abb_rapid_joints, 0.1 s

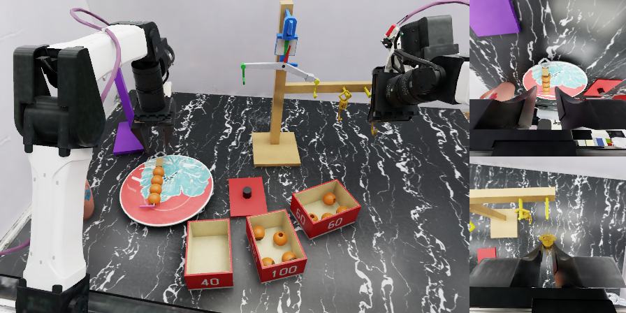R joints 15 99 79 -20 5 5, 470 -195 172, 77 10 -63, 13 -99 0, 20. L joints -2 128 118 -80 -4 -15, 401 293 88, 0 5 -100, 23 -97 -5, 41. Camera -106 12 552, 72 13 -68, 16 -99 -2
T_ROB_R: MoveAbsJ [14.8,98.9,79.2,-19.9,5.0,5.1], vmax, fine, tool0;
T_ROB_R: g_MoveTo 19.6;
T_ROB_L: MoveAbsJ [-1.8,128.3,118.4,-79.8,-3.9,-15.0], vmax, fine, tool0;
T_ROB_L: g_MoveTo 40.9;

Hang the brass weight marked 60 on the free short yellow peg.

T_ROB_R: MoveAbsJ [14.2,100.8,81.9,-20.6,3.6,4.0], vmax, fine, tool0;
T_ROB_R: g_MoveTo 0.0;
T_ROB_L: g_MoveTo 41.6;
